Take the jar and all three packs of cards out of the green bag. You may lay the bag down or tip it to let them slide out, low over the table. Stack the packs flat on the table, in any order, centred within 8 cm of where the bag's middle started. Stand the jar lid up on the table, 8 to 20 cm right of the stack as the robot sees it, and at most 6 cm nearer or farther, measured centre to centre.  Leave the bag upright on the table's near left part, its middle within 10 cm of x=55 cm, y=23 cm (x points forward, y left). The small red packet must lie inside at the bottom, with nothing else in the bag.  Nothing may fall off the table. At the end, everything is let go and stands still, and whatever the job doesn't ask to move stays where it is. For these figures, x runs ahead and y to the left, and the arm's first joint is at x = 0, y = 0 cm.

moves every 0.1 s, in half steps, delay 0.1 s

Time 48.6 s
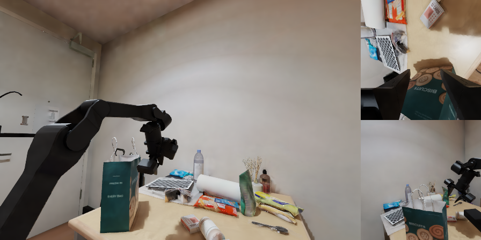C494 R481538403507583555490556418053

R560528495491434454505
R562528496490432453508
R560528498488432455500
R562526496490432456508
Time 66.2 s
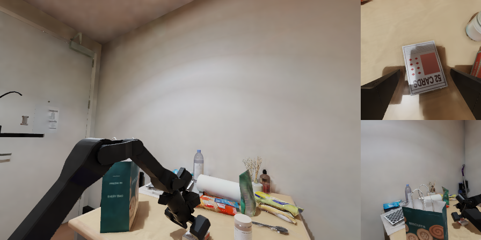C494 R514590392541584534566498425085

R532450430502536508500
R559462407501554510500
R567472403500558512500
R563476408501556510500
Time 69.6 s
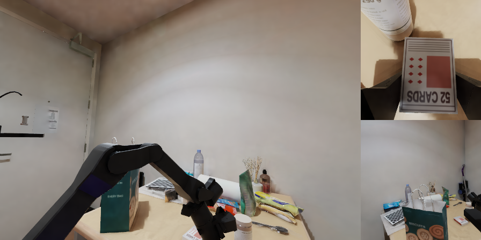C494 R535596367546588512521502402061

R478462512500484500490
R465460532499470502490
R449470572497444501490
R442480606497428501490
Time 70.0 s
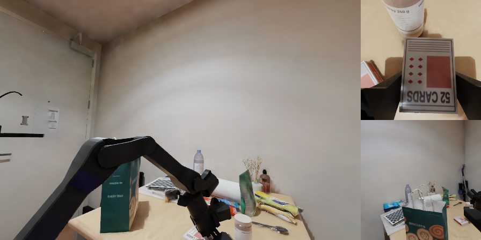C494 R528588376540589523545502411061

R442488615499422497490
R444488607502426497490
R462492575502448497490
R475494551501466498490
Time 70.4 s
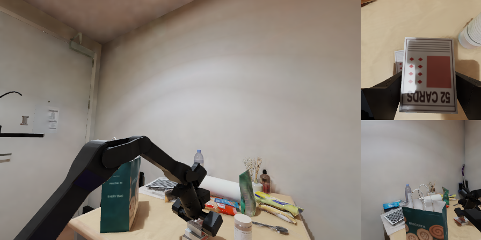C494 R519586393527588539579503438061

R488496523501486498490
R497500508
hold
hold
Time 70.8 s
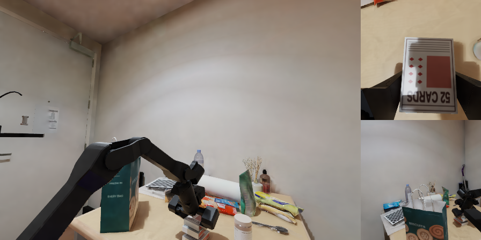C494 R517586396526588541582502443061

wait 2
R501512503
R500524504
R498528503
R499522502
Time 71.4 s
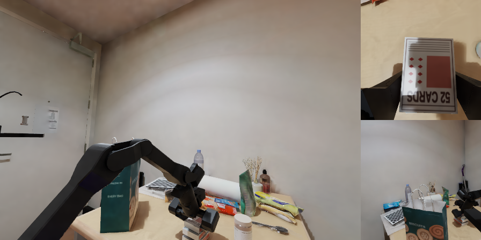C494 R518590396526588541582503443061

R499510502500500500522
R500504500500500500522
R499500497499500502521
R499500497
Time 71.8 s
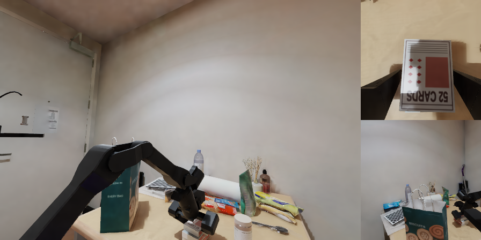C494 R518591397526587541582503443084

R500502500
hold
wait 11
R495488497
R494474491
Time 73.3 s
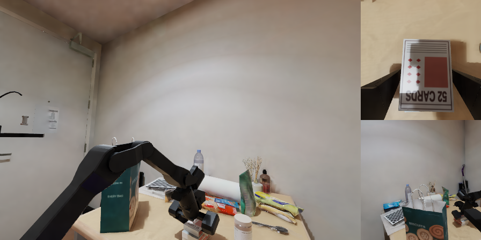C494 R518590396526588541582503443081

R483448482
R475426477501498498500
R448416470501494498500
R426414467502490497500
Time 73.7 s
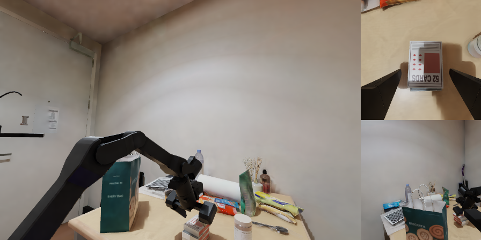C494 R513577392526587542582503443081

R410416462505488496500
R403416459506486494500
R403416462508484495500
R405418463508484495500
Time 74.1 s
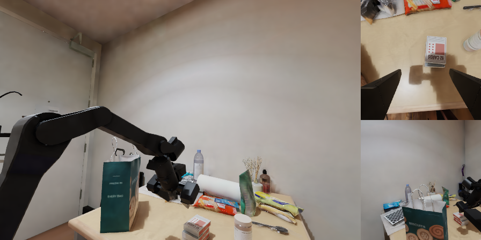C494 R494559385524584548587502452081

R430440472504488498500
R455462481501492498500
R481484493
R492494497
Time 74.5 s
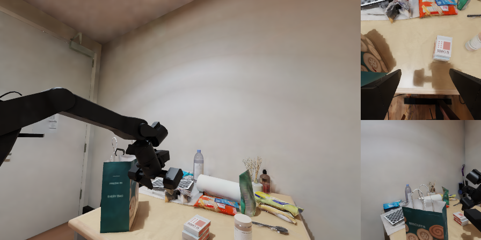C494 R483550381522583551590502457081

hold
hold
hold
hold
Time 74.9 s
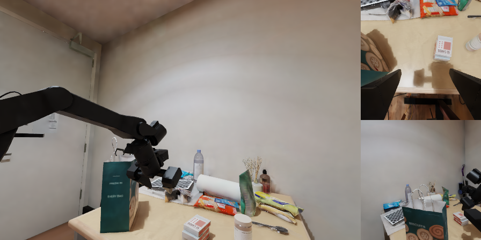C494 R483550381522583551590502457081

hold
hold
hold
hold
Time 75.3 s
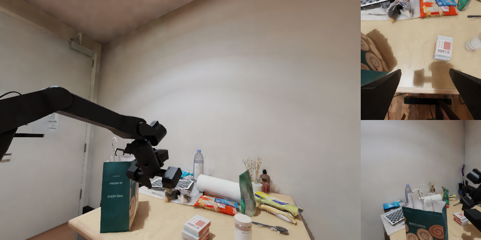C494 R483550381522583551590502457081

hold
hold
hold
hold
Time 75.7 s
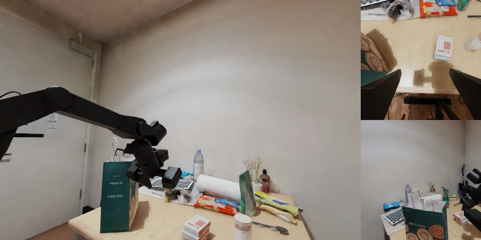C494 R483550381522583551590502457081

done
